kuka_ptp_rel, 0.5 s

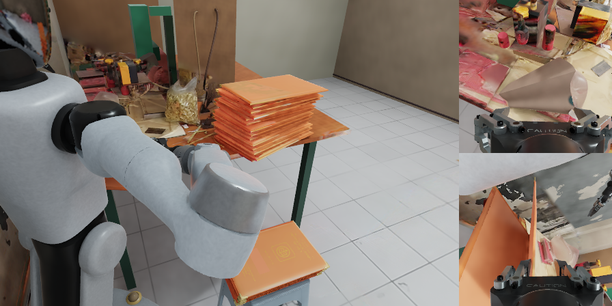R joints -152 26 92 140 -20 42 -1, 233 -95 131, 32 92 -23, 37 11 92, 39. L joints 51 63 5 -102 -114 19 48, 418 435 267, 52 -25 -82, -39 -92 3, 101. Camera -380 -614 590, 80 30 -52, 36 -93 1

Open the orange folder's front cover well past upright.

R: PTP_REL {A1 3.03, A2 -16.09, A3 18.48, A4 -5.24, A5 32.02, A6 -9.14, A7 -19.99}
R: GRIP(38.4)
